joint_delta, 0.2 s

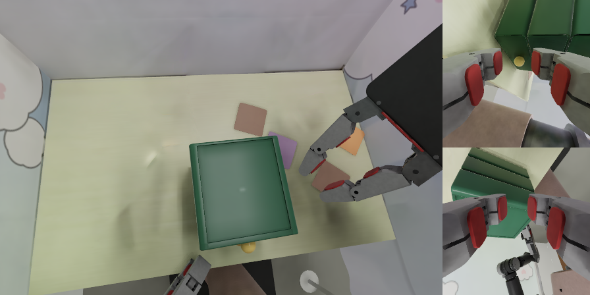R joints -25 102 -116 75 69 -125 -44, 307 -117 270, -33 43 -84, -90 -42 14, 40. L joints -108 -96 -64 -93 29 137 117, 158 104 77, 64 -66 -39, 23 -31 92, 53. Camera 285 102 629, 26 -14 -95, -11 -99 12

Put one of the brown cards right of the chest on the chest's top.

R504499498507497494508501 L603510438497475575507534
